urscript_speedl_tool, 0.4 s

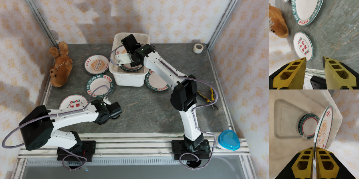R -10 727 629, -11 76 64, -23 -64 73, 5. L -233 860 344, -45 77 46, 69 62 -37, 39. Camera 946, 0 87 50, 100 0 0

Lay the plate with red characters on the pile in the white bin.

speedl(in_tool([0.000, 0.020, -0.014, -0.08, 0.00, 0.05]), a=5) # right
rq_move(255) # right
speedl(in_tool([-0.001, 0.000, 0.001, 0.00, 0.00, 0.00]), a=5) # left
rq_move(146) # left
